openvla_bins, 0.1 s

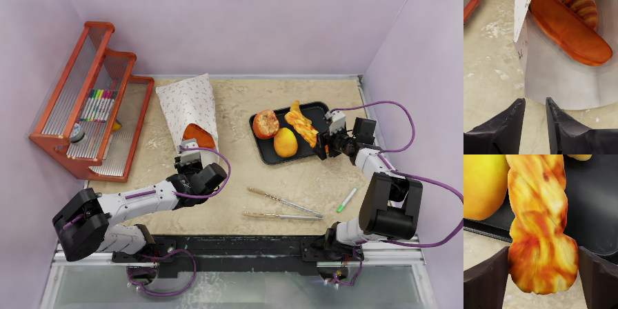R 332 -35 1034, -39 -28 88, 87 -42 25, 68. L -149 31 947, -32 -59 74, 94 -26 20, 26. Camera 977, 0 -47 -88

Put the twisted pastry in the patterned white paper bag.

126 133 121 129 127 129 73 126 130 122 127 132 130 73
